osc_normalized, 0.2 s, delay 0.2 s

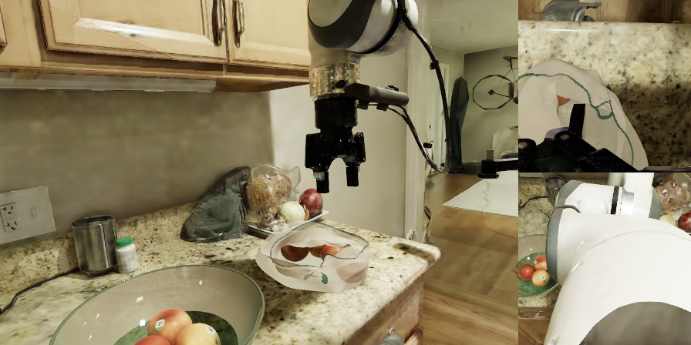R 494 -153 229, -5 8 -100, 29 96 6, 88. Camera 319 390 366, 53 -83 -17, -85 -53 -6

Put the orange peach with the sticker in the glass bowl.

[0.037, -0.094, -0.064, -0.013, -0.005, -0.052, -1.00]
